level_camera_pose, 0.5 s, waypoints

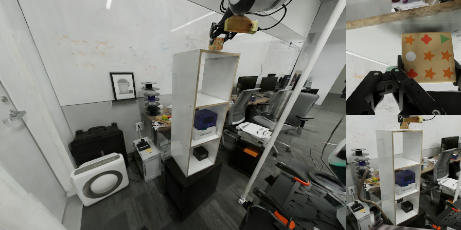R 238 -127 710, -10 61 79, -99 0 -12, 58. Camera 215, 1 40 92, 100 -3 0
R559468428490561579401500488058

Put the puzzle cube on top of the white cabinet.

R560470427490561578401500488088
